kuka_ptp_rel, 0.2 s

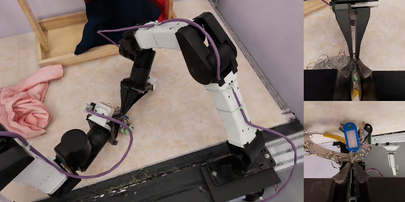R joints 27 129 96 -75 -39 67, 257 -22 74, -50 47 -73, -71 -71 4, 6. L joints -58 101 15 79 -12 -1, 234 1 83, 69 -71 -11, -72 -70 0, 6. Camera -118 3 724, 50 -15 -85, -30 -95 -1

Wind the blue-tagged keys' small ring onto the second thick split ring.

R: PTP_REL {A1 0.00, A2 -0.12, A3 0.24, A4 -0.41, A5 -0.02, A6 0.00}
R: GRIP(0.0)
L: PTP_REL {A1 0.02, A2 0.04, A3 -0.10, A4 0.32, A5 0.16, A6 -0.06}
L: GRIP(0.0)
